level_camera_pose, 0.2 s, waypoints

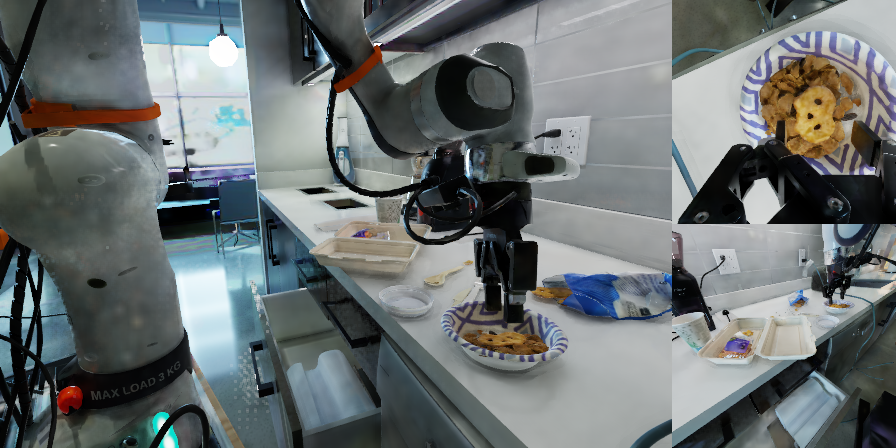R 216 234 431, -1 97 -26, 4 26 97, 58. Camera 290, -1 24 97, 100 4 0
R554559358499597474504526597058

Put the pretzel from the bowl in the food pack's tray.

R554559358499597475504525597058
